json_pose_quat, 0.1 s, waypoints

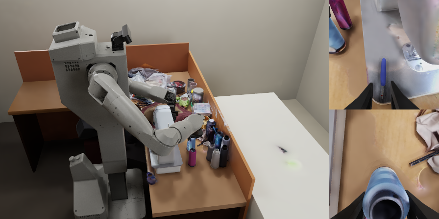R 512 -124 116, -3 36 -93, 99 10 1, 48. L 405 58 103, -17 -87 -47, -98 21 -2, 22. Camera 115 -1531 1334, 13 82 -56, 99 -15 0
{"right": {"position": [0.512, -0.124, 0.116], "rotation": [0.135, -0.658, -0.729, -0.127], "gripper": 0.048}, "left": {"position": [0.405, 0.058, 0.103], "rotation": [0.396, 0.534, -0.668, 0.333], "gripper": 0.022}}

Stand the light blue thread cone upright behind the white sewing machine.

{"right": {"position": [0.498, -0.129, 0.116], "rotation": [0.138, -0.630, -0.755, -0.119], "gripper": 0.044}, "left": {"position": [0.387, 0.089, 0.109], "rotation": [0.405, 0.534, -0.668, 0.325], "gripper": 0.019}}
